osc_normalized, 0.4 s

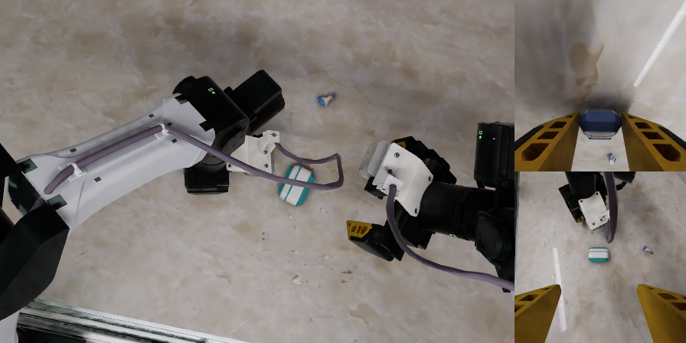R 298 -145 147, 18 66 -73, 97 -26 1, 87. L 324 91 20, 3 16 -99, -97 -25 -7, 44. Camera 154 -24 769, 23 4 -97, 19 -98 0

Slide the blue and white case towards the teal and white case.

[0.000, 0.000, 0.000, 0.000, 0.000, 0.000, -0.90, -0.036, -0.006, 0.014, 0.118, 0.021, -0.445, 1.00]
